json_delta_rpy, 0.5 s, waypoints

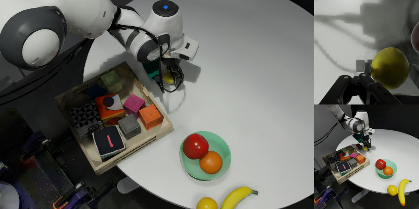R 689 21 22, 10 -3 -99, 32 95 0, 65. Camera 219 -434 986, 32 37 -87, 75 -66 0

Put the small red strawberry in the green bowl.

{"arm": {"position": {"x": -2.9, "y": 0.5, "z": 0.1}, "rotation": {"roll": -0.1, "pitch": 0.1, "yaw": -0.1}, "grip": 0.73}}
